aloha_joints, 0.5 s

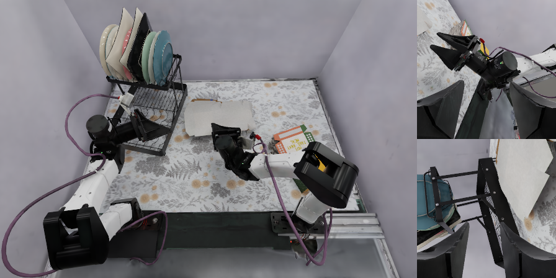R joints 56 95 41 30 45 109, 328 5 149, 95 13 -29, -28 -4 -96, 38. L joints 7 59 29 35 74 -62, 240 164 279, 42 -91 3, -50 -21 84, 59. Camera -140 6 849, 52 3 -86, 2 -100 -2
[0.129, 1.022, 0.510, 0.602, 1.284, -1.090, 0.64, 0.974, 1.664, 0.712, 0.522, 0.789, 1.896, 0.41]

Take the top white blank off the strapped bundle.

[0.129, 1.022, 0.510, 0.602, 1.284, -1.090, 0.63, 1.019, 1.810, 0.739, 0.615, 0.826, 1.924, 0.41]
